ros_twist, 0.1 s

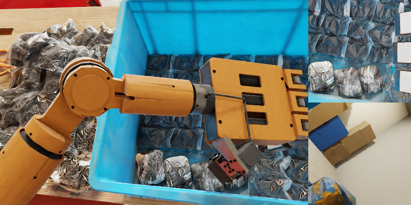R 326 -426 123, 93 2 -37, 0 100 4, 114, tips -129 -30 147, -226 -162 111, -204 -195 108, -176 -221 95. L 503 -95 205, -22 52 -83, 82 -36 -45, 61, tips -133 57 131, -155 127 129, -130 153 128, -103 176 116. Camera 389 -72 758, 32 22 -92, 17 -97 -17

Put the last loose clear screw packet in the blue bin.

right_twist: {linear: {x: 0.000, y: 0.000, z: 0.000}, angular: {x: 0.00, y: 0.00, z: 0.00}}
right_gripper: {position: 0.114}
right_thumb: {thumb_x: 0.000, thumb_y: 0.000, thumb_z: 0.000}
right_index: {index_x: 0.000, index_y: 0.000, index_z: 0.000}
right_middle: {middle_x: 0.000, middle_y: 0.000, middle_z: 0.000}
right_ring: {ring_x: 0.000, ring_y: 0.000, ring_z: 0.000}
left_twist: {linear: {x: -0.012, y: 0.089, z: 0.204}, angular: {x: -0.15, y: 0.05, z: -0.15}}
left_gripper: {position: 0.060}
left_thumb: {thumb_x: 0.000, thumb_y: 0.000, thumb_z: 0.000}
left_index: {index_x: 0.000, index_y: 0.000, index_z: 0.000}
left_middle: {middle_x: 0.000, middle_y: 0.000, middle_z: 0.000}
left_ring: {ring_x: 0.000, ring_y: 0.000, ring_z: 0.000}
